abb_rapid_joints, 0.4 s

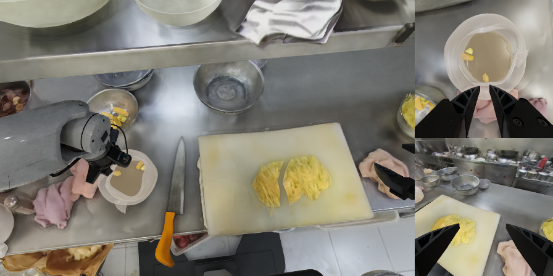R joints 11 56 -7 -129 55 31 49, 259 -411 227, 75 32 -58, 40 -92 1, 89. L joints 145 39 -123 -110 -19 21 -56, 376 274 74, 4 9 -100, -92 40 -1, 28. Camera 110 29 773, 42 -5 -91, -12 -99 0
T_ROB_R: MoveAbsJ [11.4,56.0,-7.0,-128.5,54.5,30.7,48.7], vmax, fine, tool0;
T_ROB_R: g_MoveTo 89.2;
T_ROB_L: MoveAbsJ [145.0,38.7,-123.0,-110.2,-19.3,20.8,-56.2], vmax, fine, tool0;
T_ROB_L: g_MoveTo 28.3;

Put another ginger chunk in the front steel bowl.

T_ROB_L: MoveAbsJ [153.2,39.4,-122.8,-105.6,-18.8,18.4,-50.4], vmax, fine, tool0;
